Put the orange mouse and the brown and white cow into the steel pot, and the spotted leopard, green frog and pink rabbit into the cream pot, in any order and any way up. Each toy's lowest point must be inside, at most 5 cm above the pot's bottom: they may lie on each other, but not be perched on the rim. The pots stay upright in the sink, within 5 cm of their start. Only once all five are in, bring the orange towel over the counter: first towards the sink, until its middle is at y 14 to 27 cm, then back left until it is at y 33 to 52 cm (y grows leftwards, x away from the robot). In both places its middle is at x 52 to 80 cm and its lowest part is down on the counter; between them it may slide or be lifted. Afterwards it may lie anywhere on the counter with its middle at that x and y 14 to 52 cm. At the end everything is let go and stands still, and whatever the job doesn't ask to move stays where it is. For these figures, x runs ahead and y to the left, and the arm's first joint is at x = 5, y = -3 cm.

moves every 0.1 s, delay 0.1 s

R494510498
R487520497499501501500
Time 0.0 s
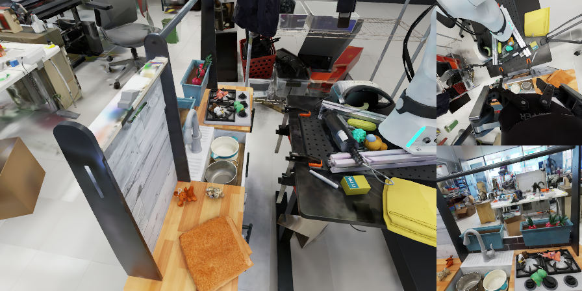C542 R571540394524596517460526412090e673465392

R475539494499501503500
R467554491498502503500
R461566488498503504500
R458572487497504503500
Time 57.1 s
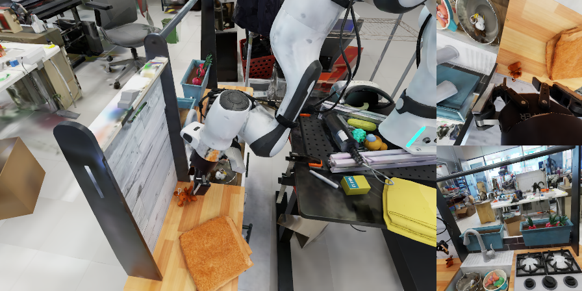C542 R481656372466594505519512403072e575515387

R488537504504489494494
R483546504503491495500
R480551503502493497500
R482544503501495498500
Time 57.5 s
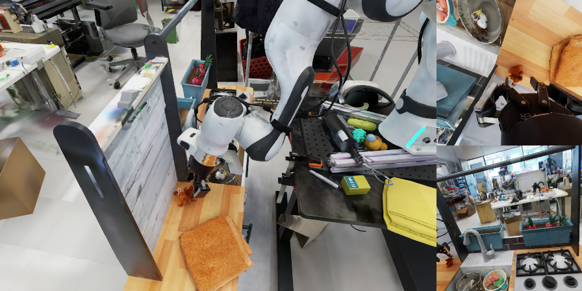C542 R480663373469595506527514405064e573520389

R484537501501497498500
R487525499500497499500
R489516499
R492510500500498499460
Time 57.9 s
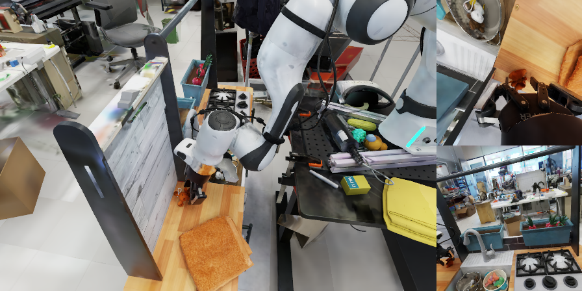C542 R477672373470595506528515405064e571530390

R494508500500498498460
R496507501500498498460
R497507501500498498460
R498507501500498498461
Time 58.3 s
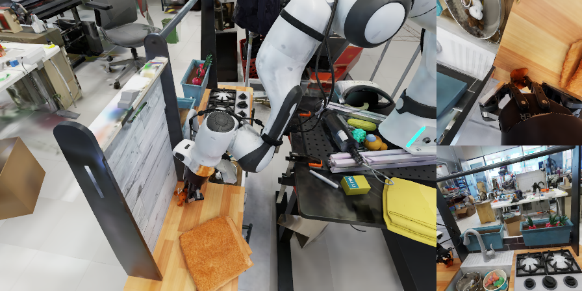C542 R476673373469595505528515405036e571531390

R498507501500498498466
R498507501500499498466
R498505501500499499466
R499504500
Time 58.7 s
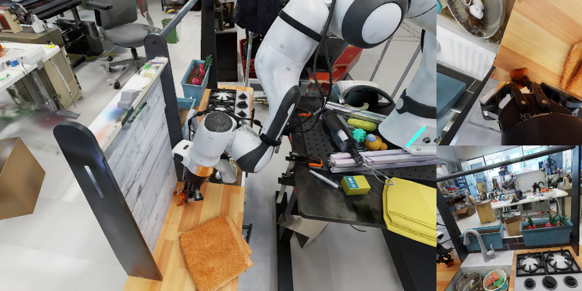C542 R475674373470595505530514406034e570532391

R501503500
R502503499
R503503499
R503503499
R503503500
R503503500
R503503500
R503503500
R503503500
R510494498
R517485497
R532468498500501499490
R546451499500502498490
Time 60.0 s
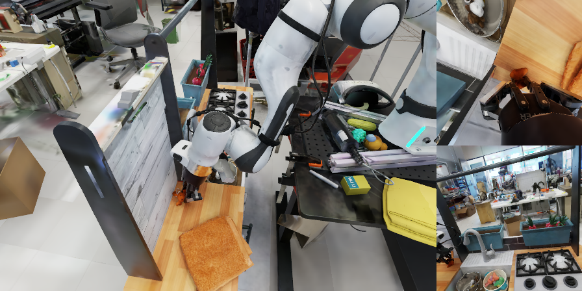C542 R475674373470595505531514406034e571531391

R555447520498506495490
R559447541496510493490
R557458563495513490490
R555469575494515488490
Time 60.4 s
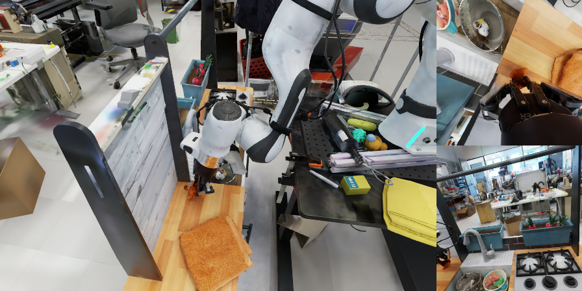C542 R486667378476597505528512405034e573520394

R552483575494514487490
R547493570494512487490
R538509552495509490490
R530523536497507492490
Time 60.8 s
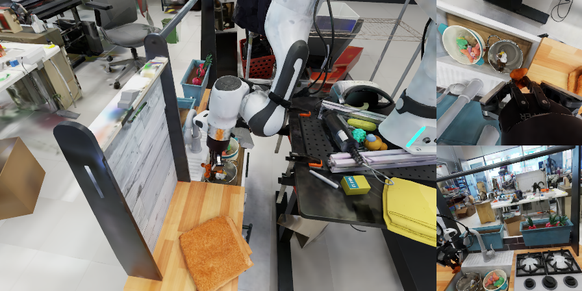C542 R499667402490599503515504401034e574514410

R519535516498504496490
R510545502499502498490
R500548497
R492548498
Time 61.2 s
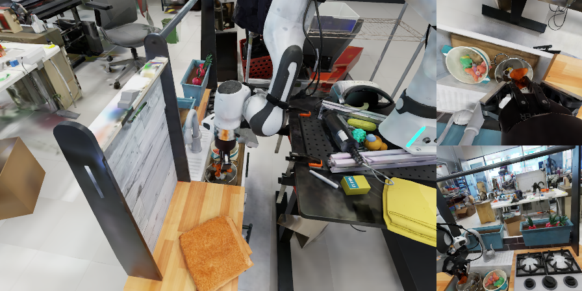C542 R508678408498600501511501401034e573520417

R487537501500501504490
R485526503501501505490
R484512504501500505490
R484502504501500505490
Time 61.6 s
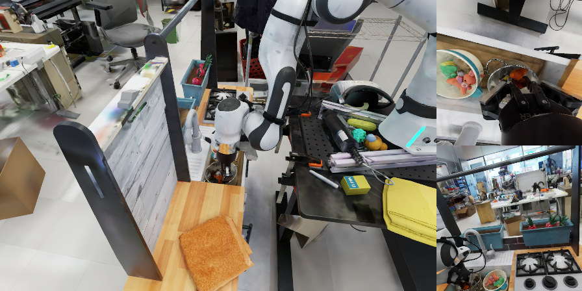C542 R509692407499600500510500401033e571532417

R485495503501500504515
R487493503501500504515
R489492503501500504515
R490492502501500504508
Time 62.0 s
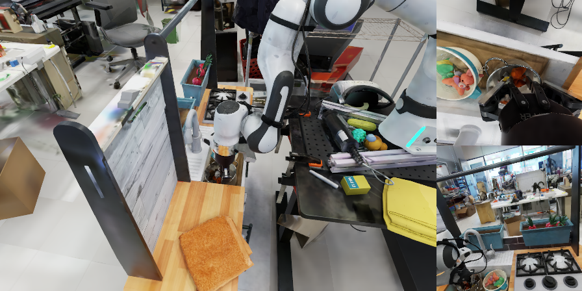C542 R508693408498600500510500401044e571535417

R490492502501500504500
R491492502501500504500
R492492502501500503500
R494493503
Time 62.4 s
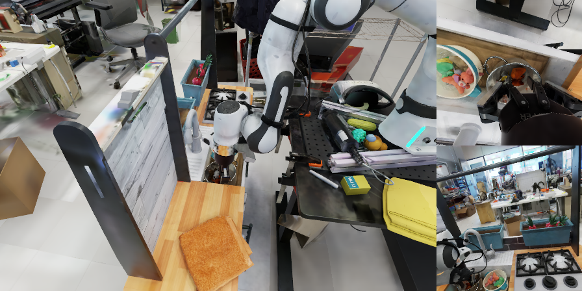C542 R507693408497600500510500401048e571535417

R496494502
R497494502
R499495502
R501497502
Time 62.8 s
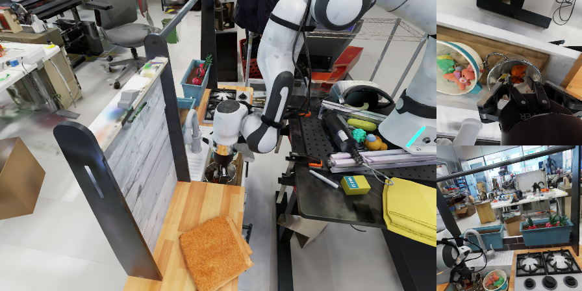C542 R505692408495600500510501401048e570534416

R502498501
R504500500
R504500500
R504500500
R504500500
R504500500
R503500499
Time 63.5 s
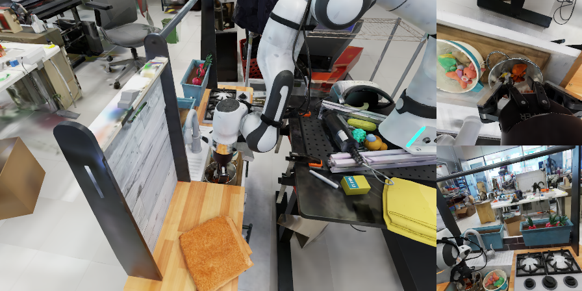C542 R505692408495600501510501401048e570534416

R503500499
hold
hold
hold
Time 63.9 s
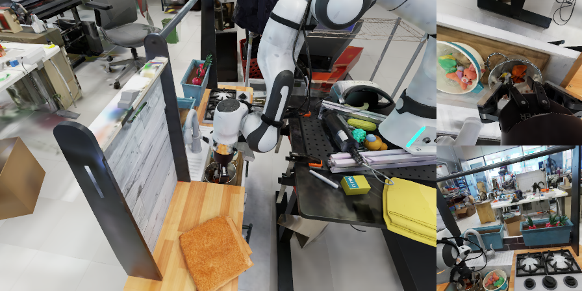C542 R505692408495600501510501401048e571533416

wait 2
R499489500
R499478500
R500456500
R501439499
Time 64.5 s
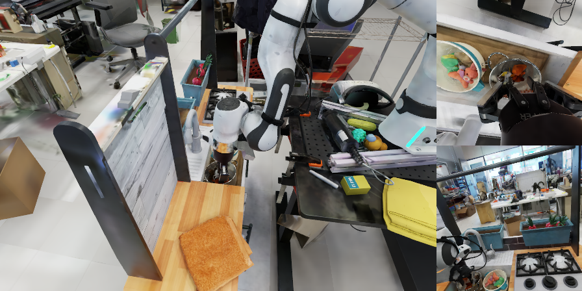C542 R505689408495600501510501401048e571530416

R503424498
R507416497
R508426477500500497500
R508438457500500496500
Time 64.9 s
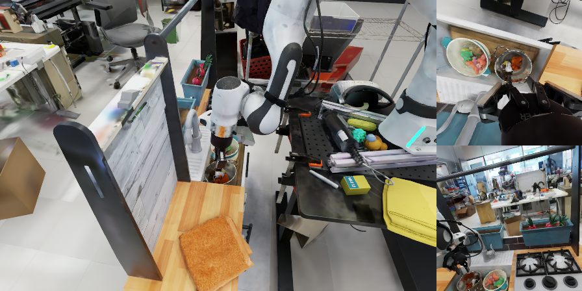C542 R502670408492600501510501401048e575516416

R507462436500500495495
R504480423500500495495
R500493419501500496493
R496499419501501496500
